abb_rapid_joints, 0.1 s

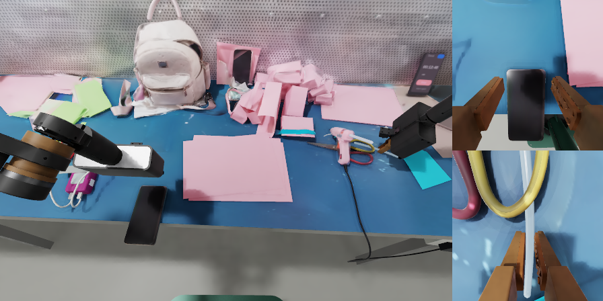R joints 16 46 140 57 -54 46 -66, 641 -501 14, 8 17 -98, 90 -45 0, 6. L joints -66 80 50 -128 -84 40 -107, 496 213 114, 30 0 -95, -3 -100 -1, 39. Base. Head 0 57. Camera 237 1 587, 57 1 -82, 1 -100 0
T_ROB_R: MoveAbsJ [16.5,45.8,140.1,57.4,-53.6,45.7,-65.8], vmax, fine, tool0;
T_ROB_R: g_MoveTo 6.3;
T_ROB_L: MoveAbsJ [-65.8,79.7,49.9,-128.3,-84.1,40.0,-107.2], vmax, fine, tool0;
T_ROB_L: g_MoveTo 39.5;
Set_base [0.0,0.0,0.0];
Set_head [0.0,57.2];

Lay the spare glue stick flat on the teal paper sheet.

T_ROB_R: MoveAbsJ [16.5,45.6,140.1,57.4,-53.6,45.7,-66.0], vmax, fine, tool0;
T_ROB_R: g_MoveTo 0.0;
T_ROB_L: g_MoveTo 40.0;
Set_head [0.0,57.1];
